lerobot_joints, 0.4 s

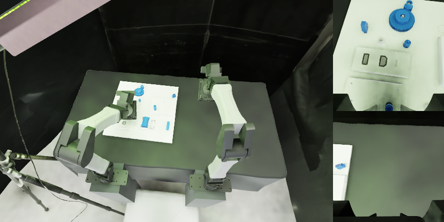R joints 6 95 85 -50 3 5, 379 -213 153, 50 1 -86, 0 -100 -1, 40. L joints -16 85 46 -17 -11 -16, 319 183 37, 58 4 -81, 7 -100 0, 39. Camera -170 -43 932, 52 3 -86, 6 -100 1
{"right_j1.pos": 6.2, "right_j2.pos": 95.4, "right_j3.pos": 85.1, "right_j4.pos": -49.7, "right_j5.pos": 2.8, "right_j6.pos": 5.4, "right_grip.pos": 54, "left_j1.pos": -15.5, "left_j2.pos": 84.8, "left_j3.pos": 45.5, "left_j4.pos": -16.6, "left_j5.pos": -11.2, "left_j6.pos": -16.2, "left_grip.pos": 52}

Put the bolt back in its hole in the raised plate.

{"right_j1.pos": 6.2, "right_j2.pos": 95.4, "right_j3.pos": 85.1, "right_j4.pos": -49.9, "right_j5.pos": 2.8, "right_j6.pos": 5.4, "right_grip.pos": 53, "left_j1.pos": -15.5, "left_j2.pos": 84.8, "left_j3.pos": 45.5, "left_j4.pos": -16.6, "left_j5.pos": -11.2, "left_j6.pos": -16.2, "left_grip.pos": 0}
